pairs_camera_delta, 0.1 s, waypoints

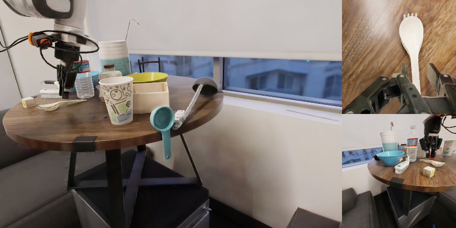R -359 -67 756, -18 95 25, -62 -31 72, 33. Camera 233, -5 -93 -36

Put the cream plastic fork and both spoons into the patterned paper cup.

position x=+0 y=-6 z=+5 rotation rx=+0.9 ry=-0.4 rz=-0.5 grip=+1
